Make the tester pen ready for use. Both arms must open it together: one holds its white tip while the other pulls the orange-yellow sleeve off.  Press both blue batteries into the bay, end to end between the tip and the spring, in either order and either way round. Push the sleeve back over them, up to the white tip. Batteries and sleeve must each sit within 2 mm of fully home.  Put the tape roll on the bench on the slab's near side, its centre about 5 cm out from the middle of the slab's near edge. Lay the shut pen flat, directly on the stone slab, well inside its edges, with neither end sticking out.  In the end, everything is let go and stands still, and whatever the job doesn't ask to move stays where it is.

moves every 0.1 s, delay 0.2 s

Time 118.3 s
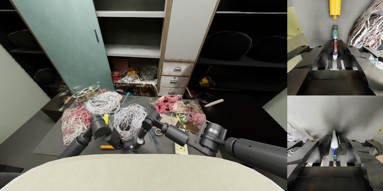C544 R482698316473596501498501400017e570613286 L463692317524597499500500600009e404636266 E500543

hold
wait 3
L499502500
L499504499
L499505499
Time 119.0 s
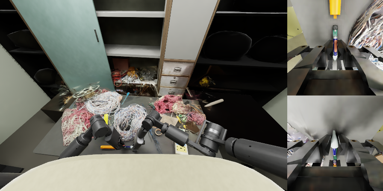C544 R482698316473596501498501400017e570613286 L463693317524597499500500600009e404636265 E500543

L499505499
L499505499
L499505499
L499504499
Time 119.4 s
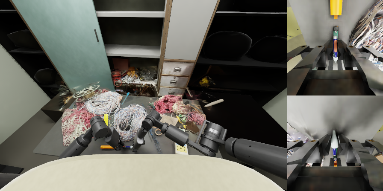C544 R482698316473596501498501400017e570613286 L463695316524597499501501600009e403636265 E500543

L498501499
L497500500
L496500500
L497500500
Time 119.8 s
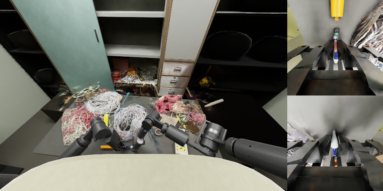C544 R482698316473596501498501400017e570613286 L462696316524597499500501600009e402636264 E500543

L497499500
L497499499
L496500499
L496500500
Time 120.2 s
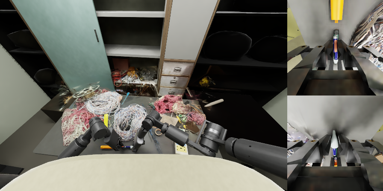C544 R482698316472596501498500400017e570613286 L461696316524597499501501600009e402636264 E500543

L499500500500501505500
L501501501500501510500
L501501502501500511500
L501500501501500513500
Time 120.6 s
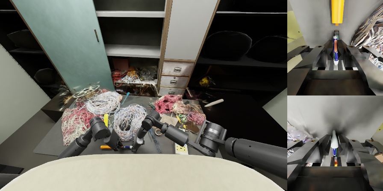C544 R481698316472596501498500400017e569613286 L460696316518598499501501600009e404635266 E500543

L502500500500500516500
L501499501500500510500
hold
hold
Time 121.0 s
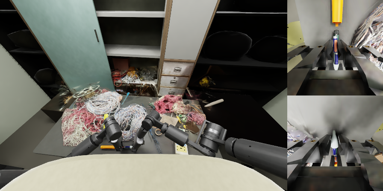C544 R482698316473596501498500400017e570613286 L461696316499600499501501600009e412633271 E500543

hold
hold
L501500501
hold
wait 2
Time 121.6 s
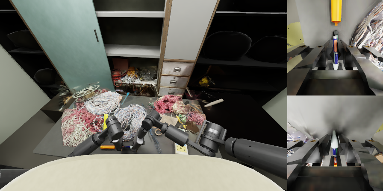C544 R482698316472596501498500400017e569613286 L461696316499600499501501600009e413633271 E500543

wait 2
L500500501500500500514
L500500501500500500511
L500500500500500500508
hold
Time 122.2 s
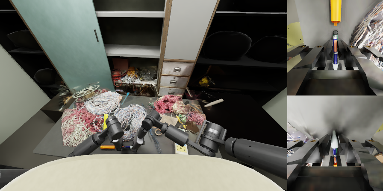C544 R482698316472596501498500400017e569613286 L460696316499600499501501600018e413633271 E500543

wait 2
L499496498500500497500
L498491497500500495500
L498495498500500498495
L499499499500500500495
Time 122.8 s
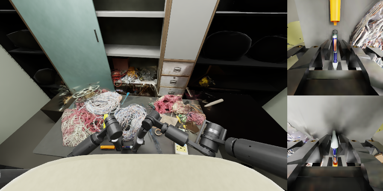C544 R482698316472596501498500400017e569613286 L460694316503600500501500600019e412633271 E500543

L500500500500500500494
L500500500500500500495
L500500500500500500495
L500500500500500500495
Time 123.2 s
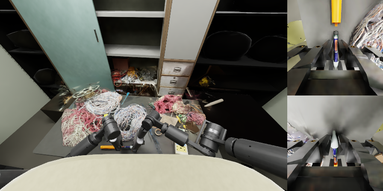C544 R482698316472596501498500400017e569613286 L460694316503600500501500600011e411633271 E500543

L500500500500500500495
L500500500500500500495
hold
hold
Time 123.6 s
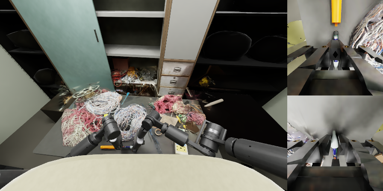C544 R482698316473596501498501400017e569613286 L460694316503600500501500600000e411633270 E500543

hold
L500501500500500500507
L500502500
L500503500
L499503500
L500503501
L500503501
L500502500
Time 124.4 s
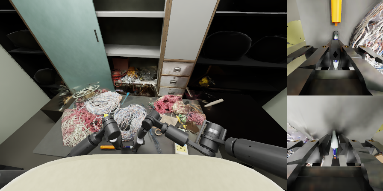C544 R482698316473596501498500400017e570613286 L460695316503600500501500600000e411633270 E500543

hold
L501495501500500500514
L502489501500500500505
L502491501
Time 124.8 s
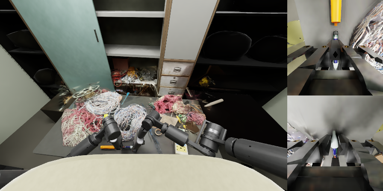C544 R482698316473596501498500400017e570613286 L460695316503600500501500600001e411633271 E500543

L502493501500500500511
L501492500500500500517
L500492500500500500531
L500492500500500500521
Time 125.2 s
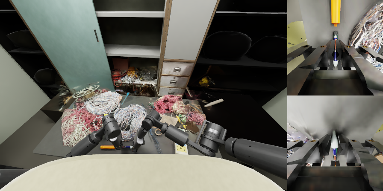C544 R482698316473596501498500400017e570613286 L460691316503600500501500600014e412633272 E500543

L500495500500500500513
hold
hold
hold
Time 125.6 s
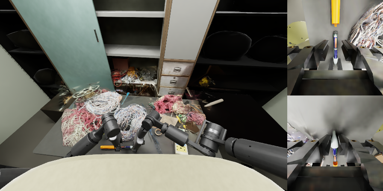C544 R482698316473596501498500400017e570613286 L460689316502600500501500600034e412633272 E500543

L486502501e494503496
L454503503500500501500e479508487
L429504502500500503500e469510480
L439503499e474508483
L472501498e488503492
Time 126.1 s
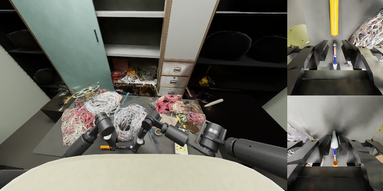C544 R482698316473596501498500400017e569613286 L444690317502600500502500600034e407634269 E500543

L494500500
hold
hold
hold
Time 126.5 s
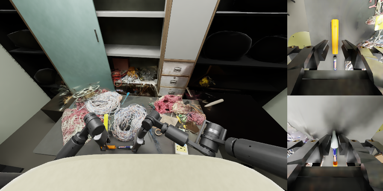C544 R482698316473596501498500400017e570613286 L436690317500600500502500600034e402636265 E500543

L499505500
L498510499
L498510499
L498508500
L499508500
L499508500
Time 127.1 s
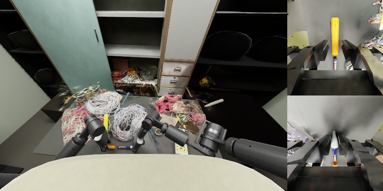C544 R482698316473596501498500400017e570613286 L436693317501600500502500600034e401636264 E500543

L499505500
L500504500
L500505500
L500505500
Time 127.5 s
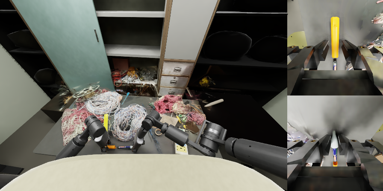C544 R482698316473596501498500400017e570613286 L436696317501600500502500600034e401637263 E500543

L500504500
L500504500
L499504500
L499503500
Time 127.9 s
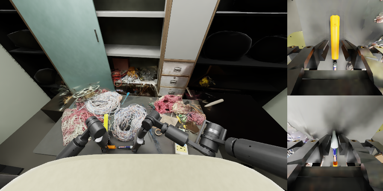C544 R482698316473596501498500400017e570613286 L436698317501600500502500600034e400637263 E500543

L500501500500500500466
L500500500500500500466
L500500500500500500478
L500500500500500500480
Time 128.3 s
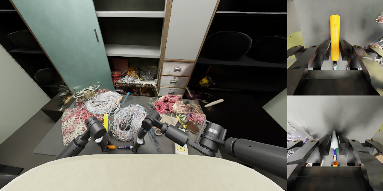C544 R482698316473596501498500400017e570613286 L436699317501600500502500600021e400637262 E500543

L500500500500500500480
L500500500500500500480
R500499500 L501499500
R501499500500500501490 L501498500
R501499500 L502497500
R501499500500500501490 L502497500
R500499499500500502490 L502497500
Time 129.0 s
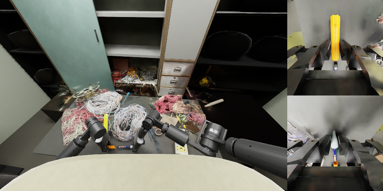C544 R482698317472596501498501400017e570614286 L436698317500600499502501600021e400637262 E500543

R500499499 L502497499
L502498500
L502499500
L503499500
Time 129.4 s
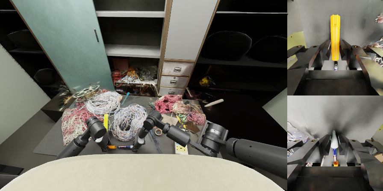C544 R482697317471596501498501400017e572614286 L437697316501600499502501600021e401637263 E500543

L504500500
L503500500
hold
hold
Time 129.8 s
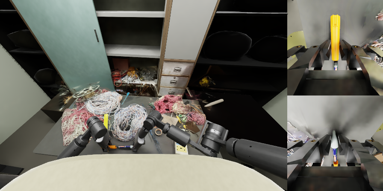C544 R482697316470595501498501400017e572614286 L438697316501600500502500600021e402637263 E500543

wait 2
L502500501
L503500502
L503501502
L502501502
hold
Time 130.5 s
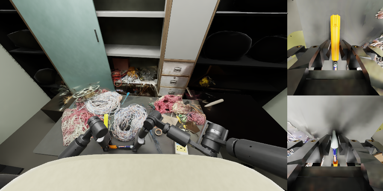C544 R482697316470595501498501400017e572614286 L439697317501600499502501600020e402636263 E500543

hold
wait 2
L503500499
L506499499
L508499499
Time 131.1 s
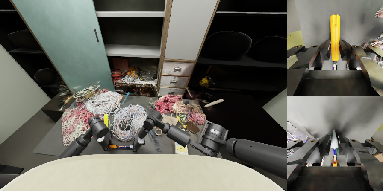C544 R482697316470595501498501400017e572614286 L440697317501600500502500600021e403636264 E500543

L509500499
L509500500
L510500500
L512499500
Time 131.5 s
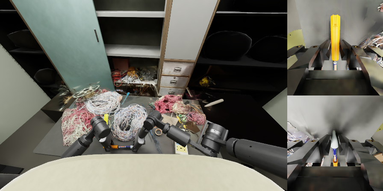C544 R482697316470596501497501400017e572614286 L443697317500600500502500600021e405636264 E500543

L514499500e503497508
L514500500e502496509
L511500500
L511500500
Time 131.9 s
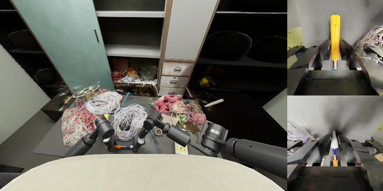C544 R482697316470595501497501400017e572614286 L449697317501600499502501600021e408635266 E500543

L514500500
L514500500
L513499500e502496509
L512499500e501496510
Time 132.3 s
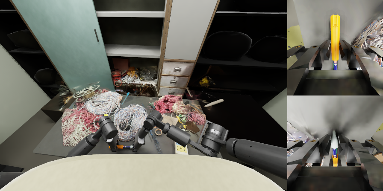C544 R482697316470596501497501400017e572614286 L454697317501600499502501600021e410635268 E500543

L511500501
L510500500
L508500500
L506500500
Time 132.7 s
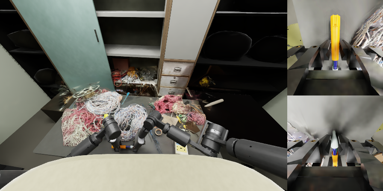C544 R482697316471596501497501400017e572614286 L458697317500600499502501600021e412634270 E500543

L507500500
L507500500
L506500500
L505500500
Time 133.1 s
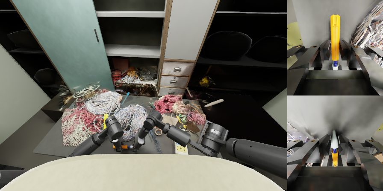C544 R482697316471596501498501400017e572614286 L461697317500600499502501600021e414633270 E500543

L505500500
L504500501
L504500500
L504500500
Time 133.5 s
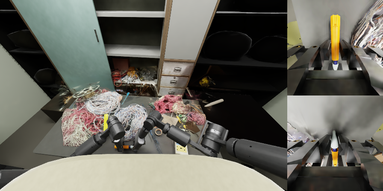C544 R483697316471596501497501400017e572614286 L463697317500600499502501600021e415633271 E500543

L504500500
L503500500
L503500500
L503500500
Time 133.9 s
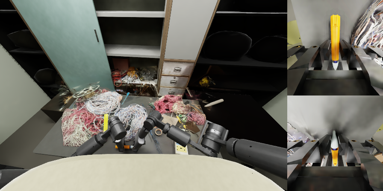C544 R483697316471596501498501400017e572614286 L464697317501600499502501600021e417632271 E500543

L504500500
L503500500
L503499500
L503500500
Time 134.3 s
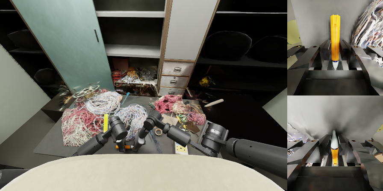C544 R483698316471596501497501400017e572615286 L465697317500600499502501600021e417632271 E500543

L504500501
L504500501
L503500500
hold
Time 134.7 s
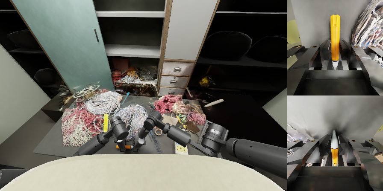C544 R483698316471596501497501400017e572615286 L466698317499600499501501600021e418632271 E500543

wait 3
L502499500
L503499501
L503500501
L502500500
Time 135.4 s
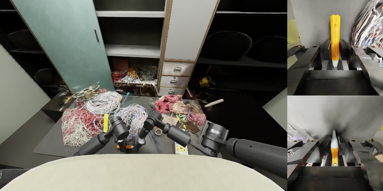C544 R483698316471596501497501400017e572615286 L467697317500600499501501600021e419632271 E500543

hold
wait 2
L501500500500499500515
L501500500500499500515
L501500500500500500514
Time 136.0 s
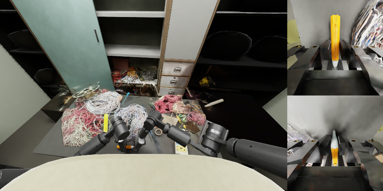C544 R483698316471596501497501400017e572615286 L467697317499600499501501600021e419632272 E500543

L499500500500500500506
hold
hold
hold
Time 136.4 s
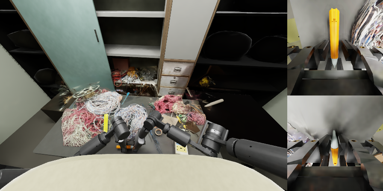C544 R483697316471596501498501400017e572614286 L468697317500600500501500600033e420631272 E500543

L500494500
L500488500
L500489500
L500489500
L499487500
